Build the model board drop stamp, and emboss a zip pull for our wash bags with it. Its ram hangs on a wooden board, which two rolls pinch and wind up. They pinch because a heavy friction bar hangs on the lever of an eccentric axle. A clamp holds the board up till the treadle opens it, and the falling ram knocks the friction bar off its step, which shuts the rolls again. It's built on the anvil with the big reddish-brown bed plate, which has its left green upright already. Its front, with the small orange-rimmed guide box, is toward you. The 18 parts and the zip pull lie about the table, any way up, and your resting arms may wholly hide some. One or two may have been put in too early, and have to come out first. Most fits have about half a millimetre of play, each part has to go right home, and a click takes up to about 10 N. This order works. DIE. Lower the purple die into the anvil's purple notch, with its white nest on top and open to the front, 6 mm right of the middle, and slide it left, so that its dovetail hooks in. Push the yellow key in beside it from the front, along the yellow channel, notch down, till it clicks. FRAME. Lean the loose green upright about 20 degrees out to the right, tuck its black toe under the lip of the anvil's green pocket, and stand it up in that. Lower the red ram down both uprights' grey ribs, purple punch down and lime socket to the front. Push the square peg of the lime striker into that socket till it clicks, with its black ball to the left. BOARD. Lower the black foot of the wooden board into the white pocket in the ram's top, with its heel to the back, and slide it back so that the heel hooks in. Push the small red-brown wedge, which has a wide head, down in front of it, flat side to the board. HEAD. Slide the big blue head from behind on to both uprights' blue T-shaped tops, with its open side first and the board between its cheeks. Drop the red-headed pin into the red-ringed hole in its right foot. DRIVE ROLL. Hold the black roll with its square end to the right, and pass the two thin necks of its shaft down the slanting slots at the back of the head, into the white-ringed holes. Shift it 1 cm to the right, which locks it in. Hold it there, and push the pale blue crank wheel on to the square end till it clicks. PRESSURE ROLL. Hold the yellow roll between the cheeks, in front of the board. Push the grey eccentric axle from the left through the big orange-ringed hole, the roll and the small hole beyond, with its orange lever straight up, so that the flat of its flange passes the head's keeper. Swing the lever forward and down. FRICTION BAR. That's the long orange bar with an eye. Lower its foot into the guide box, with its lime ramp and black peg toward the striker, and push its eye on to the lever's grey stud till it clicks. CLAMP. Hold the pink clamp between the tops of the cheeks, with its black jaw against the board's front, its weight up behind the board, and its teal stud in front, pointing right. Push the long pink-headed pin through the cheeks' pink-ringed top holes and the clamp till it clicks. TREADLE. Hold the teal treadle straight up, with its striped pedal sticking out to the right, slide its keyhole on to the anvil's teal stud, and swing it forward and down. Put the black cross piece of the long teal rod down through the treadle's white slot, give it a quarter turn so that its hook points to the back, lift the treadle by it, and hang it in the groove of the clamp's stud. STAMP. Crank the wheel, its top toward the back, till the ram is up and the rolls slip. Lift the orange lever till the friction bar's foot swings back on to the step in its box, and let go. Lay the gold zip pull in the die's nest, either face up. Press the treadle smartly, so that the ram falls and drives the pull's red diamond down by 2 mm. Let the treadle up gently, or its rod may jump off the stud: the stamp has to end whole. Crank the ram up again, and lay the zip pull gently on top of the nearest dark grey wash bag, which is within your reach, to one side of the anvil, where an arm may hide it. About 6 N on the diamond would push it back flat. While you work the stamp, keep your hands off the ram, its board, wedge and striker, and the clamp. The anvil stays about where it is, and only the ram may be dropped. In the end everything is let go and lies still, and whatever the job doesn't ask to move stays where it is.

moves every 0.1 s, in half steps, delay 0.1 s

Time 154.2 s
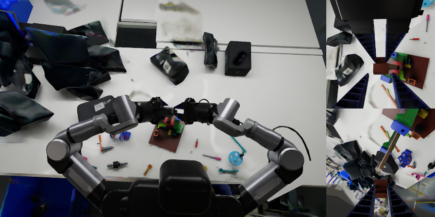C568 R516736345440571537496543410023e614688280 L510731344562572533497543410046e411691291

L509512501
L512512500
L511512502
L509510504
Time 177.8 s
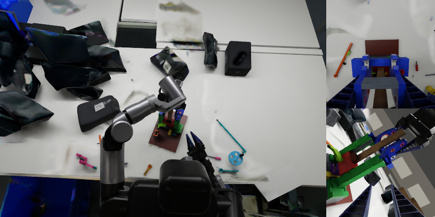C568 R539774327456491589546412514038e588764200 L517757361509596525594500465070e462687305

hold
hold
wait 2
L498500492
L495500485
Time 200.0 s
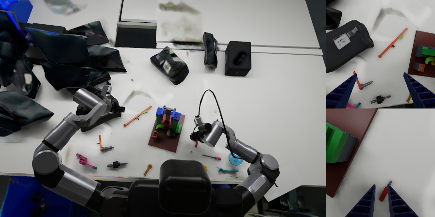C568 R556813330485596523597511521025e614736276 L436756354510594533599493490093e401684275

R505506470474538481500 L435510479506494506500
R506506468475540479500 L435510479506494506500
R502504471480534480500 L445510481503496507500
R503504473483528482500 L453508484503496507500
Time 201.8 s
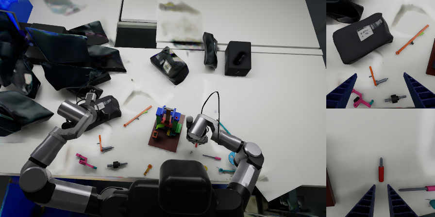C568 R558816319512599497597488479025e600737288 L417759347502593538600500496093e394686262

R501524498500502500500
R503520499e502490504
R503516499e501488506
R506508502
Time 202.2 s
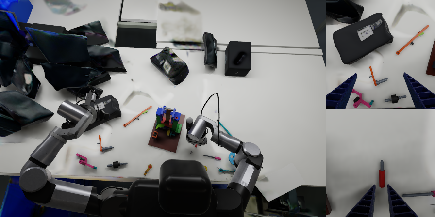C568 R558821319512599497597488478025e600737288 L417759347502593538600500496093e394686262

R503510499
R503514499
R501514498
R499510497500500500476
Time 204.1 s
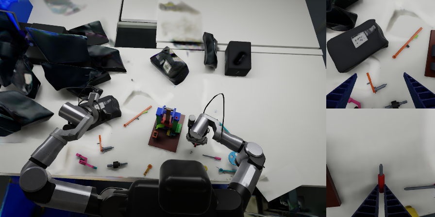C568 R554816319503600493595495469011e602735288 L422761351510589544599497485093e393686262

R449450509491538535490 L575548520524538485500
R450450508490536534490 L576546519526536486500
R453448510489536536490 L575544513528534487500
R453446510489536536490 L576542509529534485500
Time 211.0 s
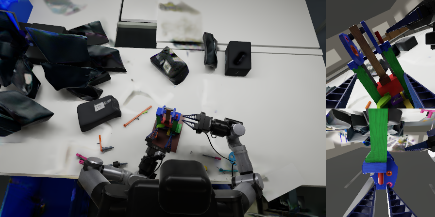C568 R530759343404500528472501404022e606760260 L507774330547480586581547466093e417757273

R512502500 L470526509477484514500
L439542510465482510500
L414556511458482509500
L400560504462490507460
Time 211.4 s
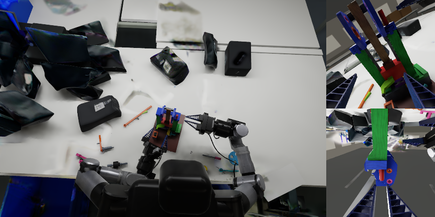C568 R532759342404500528472501404022e607759259 L498782332539501592581547466093e412754271

L402554496468500501460
L404556490473506501460
L411556483476512504476e437416464
L405560477475522510488e441398462
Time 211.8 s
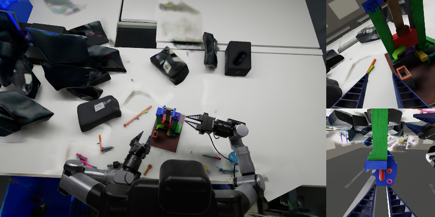C568 R532759342404500528472501404022e607759259 L478793332539521589580540455044e399739267

L392564475471528515500
L398558477469532518500
L410550480467534521500
L418542487467528529500
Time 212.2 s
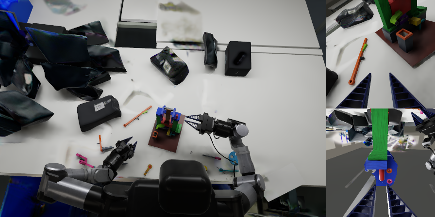C568 R532759342404500528472501404022e607759259 L460806326554544572565533431037e390718262

L422542492470522535500
L437524487470520535500
L442508483468520534500
L436496473473518530500
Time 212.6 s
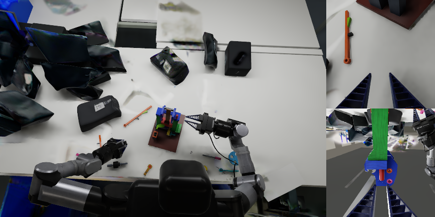C568 R532759342404500528472501404022e607759259 L445814322550572548544527414037e389706260

L450494477486514517500
L475494486494508501500
L451496468485518505500e495492475
L423494443482524505500e497474472
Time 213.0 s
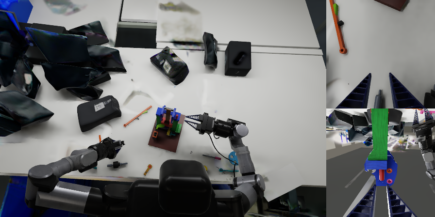C568 R532759342404500528472501404022e607759259 L437813317546582535531522408037e389700257

L440490461491514503500
L443490448490514501500
L453498436491514499500
L457512431493506500500
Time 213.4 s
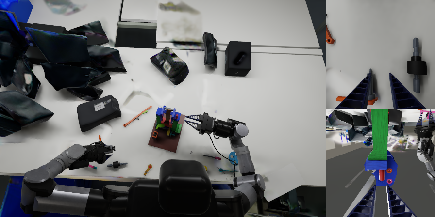C568 R532759342404500528472501404022e607759259 L426811307549584522518515403037e388696253

L475516429496504499500
L472514429496504502500
L478510435
L482506443497502501500
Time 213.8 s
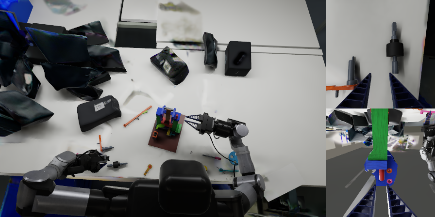C568 R532759342404500528472501404022e607759259 L420813294550585519514513402037e389692252

L486500455499500502500
L492498464501500503500
L497498479
L499500490
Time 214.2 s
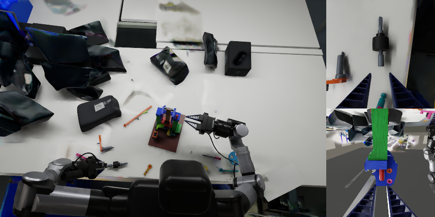C568 R532759342404500528472501404022e607759259 L418814287549585519513514402037e390690251

hold
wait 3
L508504503499500504500
L516508505497500508500
L521514509
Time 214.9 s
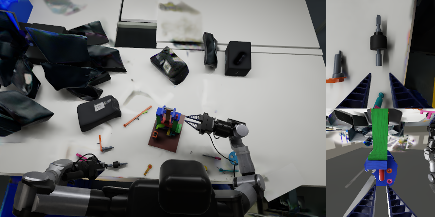C568 R532759342404500528472501404022e607759259 L418814286546587518513513402037e390690251

L518520509
L514520504
L508516505
L507514504
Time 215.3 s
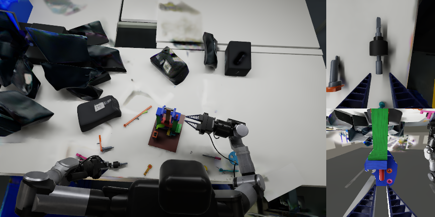C568 R532759342404500528472501404022e607759259 L422818288546587517512513402037e389693251

L504510505
L504510505
L506512506
L507510507
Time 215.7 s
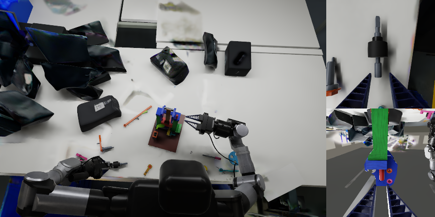C568 R532759342404500528472501404022e607759259 L423820288546587517512513402037e388695251

L504506505503500499463
L501502503503500499463
L497500501500500500477
L499500502500500500487
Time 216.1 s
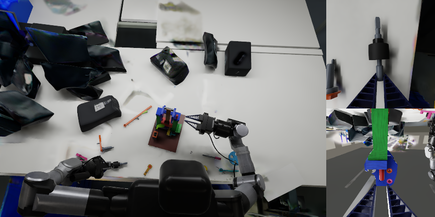C568 R532759342404500528472501404022e607759259 L423821288546587518513514402014e388696251

L499500502500500500487
L499500502500500500487
hold
hold
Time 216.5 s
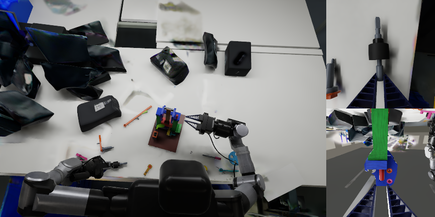C568 R532759342404500528472501404022e607759259 L423821288546587518513514402014e388696251

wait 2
L500486500
L500472500
R500496500504500498500 L515454524503504495490
R502490501505500496500 L532444550508506488490
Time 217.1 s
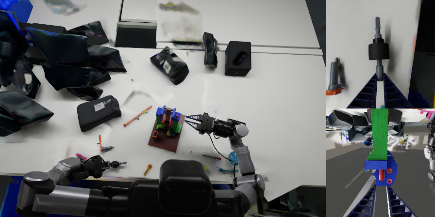C568 R532759342404500528472501404022e607759259 L423818289546587518512514402014e389693251

R502484501509498494500 L545434577512510482490
R502482504513498492500 L550428588514510478490
R501482503514500490500 L549424597516510479490
R502482501513500492500 L553422594513510480490
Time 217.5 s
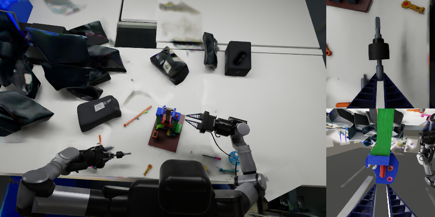C568 R533756343404503528473509404022e608757260 L432804304558579521508520402014e389691252

R502482501513498492500 L553420592514512483490
R503482502513498492500 L553418592513510484490
R502480501514500493500 L554416590512510486490
R502482501513500492500 L555414588512510486490
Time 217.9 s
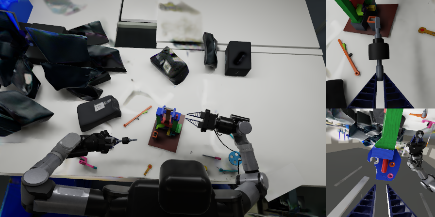C568 R533752343404506528474519405022e610755261 L443788322569569522505526404014e389695255

R502484501513500492500 L556414587510508488490
R502482504513500492500 L557416585508508491490
R501482503513498492500 L560414584507508493490
R502482501513498492500 L560412584508506495490
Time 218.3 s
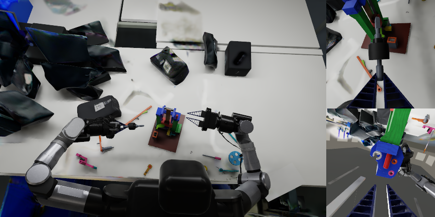C568 R534749344404509528475528407022e611754262 L454772338575563521501530405014e390701263

R502484501512500493500 L562410584507506497490
R502484501512500493500 L565410580506504499490
R502484501513500492500 L569414578503502502490
R502482501513500492500 L572420573504502505490
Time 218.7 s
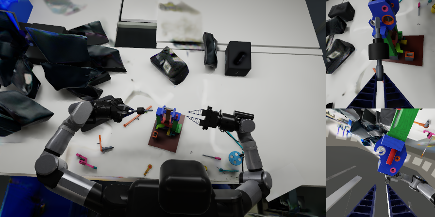C568 R534746344405511528478537410022e612752263 L467755355576561521499533406014e397706276

R502482501510500492500 L588444570505504510490
R501482503512500493500 L602468564504506517490
R501484503513500492500 L610494540499510523490
R502486501510500492500 L609508523499510528490
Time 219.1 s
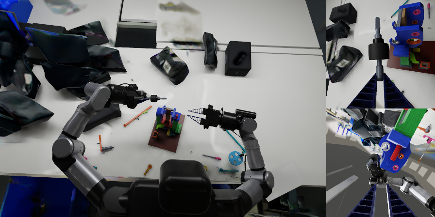C568 R534743344405514529480545413022e614750263 L486746368571568519493534406014e411705293

R502486501509500494500 L589524496499514528490
R502488501508500495500 L569532475495516526490
R502492501505500496500 L532532476495512518490
L515524481497508512490
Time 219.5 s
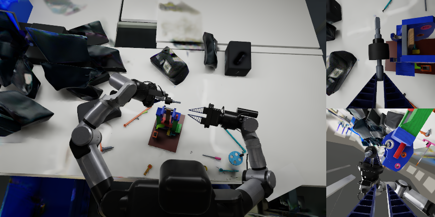C568 R535740345406516530482550416022e615748264 L502751367558580511478529407014e427702303

L499518490497504508490
L504512491499504504490
L501506496
L501502496
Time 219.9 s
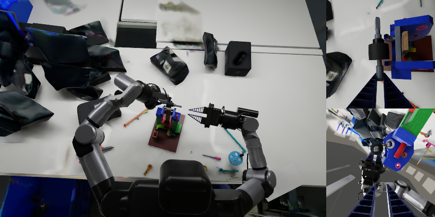C568 R535740345406516530482551416022e615748264 L503755365555583509474527407014e429702304

hold
hold
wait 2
L496504495
L495506490500504500490
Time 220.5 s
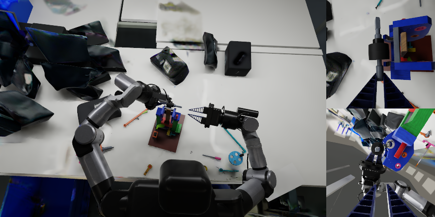C568 R535740345406516530482551416022e615748264 L503755364555583509474527407014e429702304

L497506491
L497506491
L497506486497504501490
L499504490
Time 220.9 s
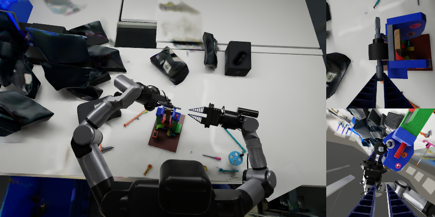C568 R535740345406516530482551416022e615748264 L502756363554584508471527408014e427702303

L499502494
L499504497e495490497
L498506496e495490497
L496504499
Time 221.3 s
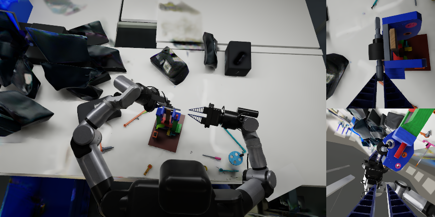C568 R535740345406516530482551416022e615748264 L502757362554584506471526408014e427702303

L499502497
L501504496
L501506496
L499510494
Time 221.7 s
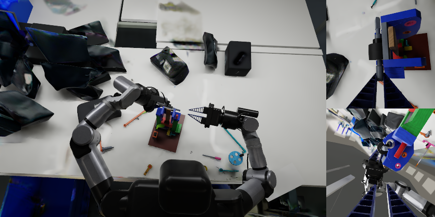C568 R535740345406516530482551416022e615748264 L502757361554584507470526408014e426701303

L498510496
L498510496
L499510497
L498510496
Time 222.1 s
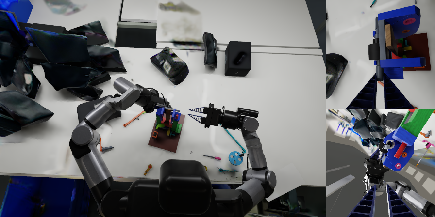C568 R535740345406516530482551416022e615748264 L501759361554584506470526408014e426702303

L498510496
L498508496
L501508496
L499508497
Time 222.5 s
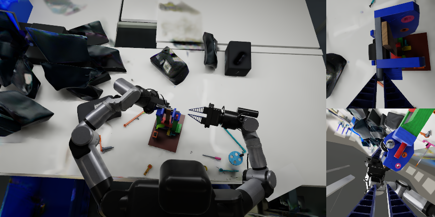C568 R535740345406516530482551416022e615748264 L501761360554584506470526408014e425702302

L499506497
L498504499
hold
hold
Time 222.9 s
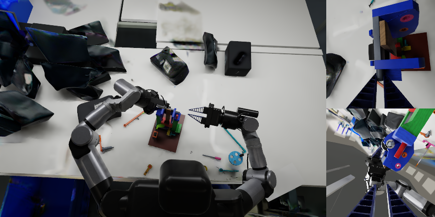C568 R535740345406516530482551416022e615748264 L501761360554584506470526408014e425703302

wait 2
L501502498
L503502499
L506500499
L507498497
L508498495
L509500497
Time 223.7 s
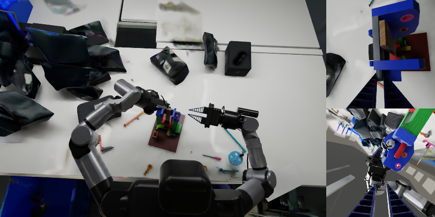C568 R535740345406516530482551416022e615748264 L501762360554584506471526408014e425703302

L512500496
L514500497
L515498495
L516496494
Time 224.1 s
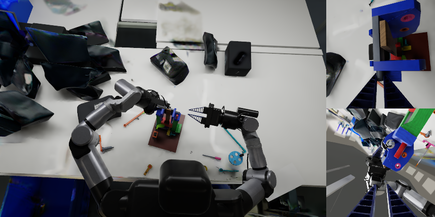C568 R535740345406516530482551416022e615748264 L502762360554584507471526408014e425703302

L517498492
L520500491
L520498491
L520498491
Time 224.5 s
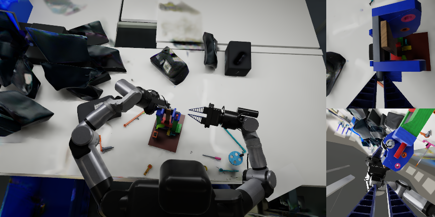C568 R535740345406516530482551416022e615748264 L502762360553584507472526408014e425702302

L520498491
L520498491
L520498491
L500500500500500500490
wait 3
L505496496502498501490
L506492494501496503490
L507492493
L508492495
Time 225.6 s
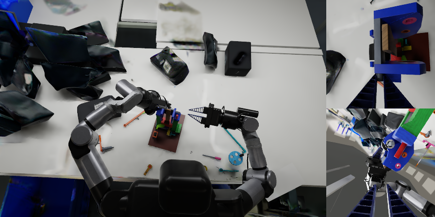C568 R535740345406516530482551416022e615748264 L502761360552585509473526407014e425701302

L508496495
L509498494
L510498495
L511498498
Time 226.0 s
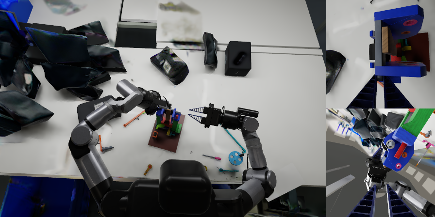C568 R535740345406516530482551416022e615748264 L502761359551585509473526407014e425701302

L511496498
L509494497
L510496495
L512498493
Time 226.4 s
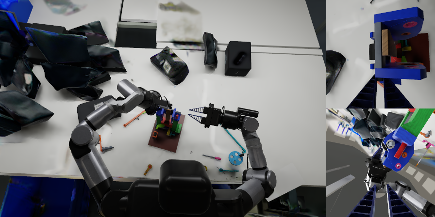C568 R535740345406516530482551416022e615748264 L503761359551585509473526407014e425701302

L513498494
L515498495
L515496495
L510496495
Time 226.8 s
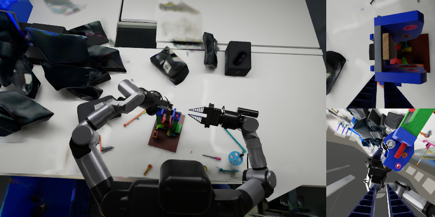C568 R535740345406516530482551416022e615747264 L504761359551585509473526407014e426701303

L508496495
L508496495
L508496495
L508496495
L508496495
L508496495
L508496495
L508496495
R526524493492506497500 L508496495
R552548486484510495500 L508496495
R578574479475516491500 L508496495
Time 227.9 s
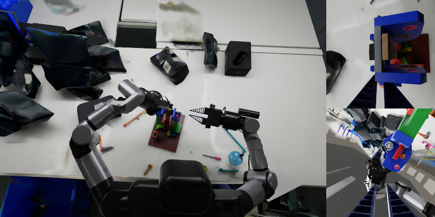C568 R538743344407519532481549415022e617747261 L504761359551585509473526407014e426701303

R588582471470520490500 L508496495
R594584466468522491540 L508496495
R593582463468524491540 L508496495
R593580460469526489540 L508496495
